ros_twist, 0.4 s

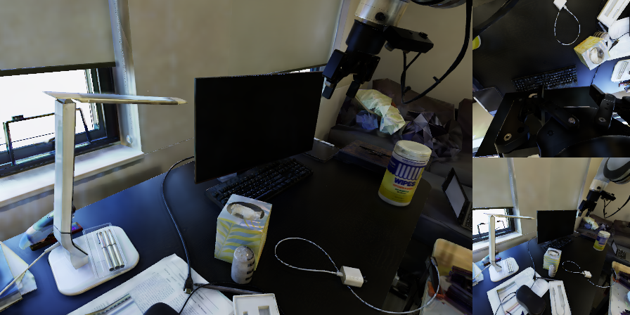R 145 446 402, -1 21 -98, -95 32 7, 88. Camera -543 243 571, 73 51 -46, 60 -79 8

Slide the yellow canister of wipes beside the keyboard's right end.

twist: {linear: {x: 0.047, y: 0.006, z: -0.103}, angular: {x: 0.09, y: 0.00, z: -0.15}}
gripper: {position: 0.088}
